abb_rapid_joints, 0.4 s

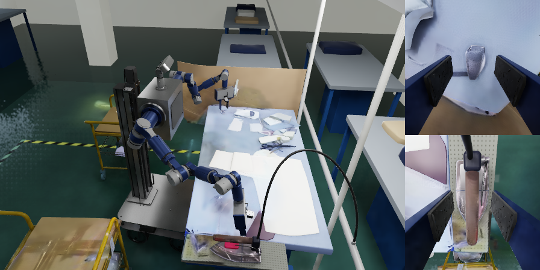R joints -27 58 110 -45 2 105 -43, 630 -620 177, 17 2 -98, 12 -99 0, 47. L joints -89 -50 63 -112 -43 123 61, 333 659 55, 0 1 -100, -83 -56 -1, 53. Torso joints 507. Base. Head 6 52. Camera 652 -1523 1284, -18 80 -56, 97 22 0
T_ROB_R: MoveAbsJ [-26.7,58.2,110.1,-45.2,2.4,105.5,-43.4], vmax, fine, tool0;
T_ROB_R: g_MoveTo 47.5;
T_ROB_L: MoveAbsJ [-89.3,-50.1,63.3,-112.0,-43.3,122.7,61.3], vmax, fine, tool0;
T_ROB_L: g_MoveTo 53.2;
Set_torso [507.0];
Set_base [0.0,0.0,0.0];
Set_head [5.9,52.0];

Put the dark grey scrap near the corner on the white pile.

T_ROB_R: g_MoveTo 46.4;
T_ROB_L: MoveAbsJ [-88.0,-50.8,62.4,-112.8,-42.9,122.5,61.4], vmax, fine, tool0;
T_ROB_L: g_MoveTo 53.9;
Set_head [5.9,51.9];
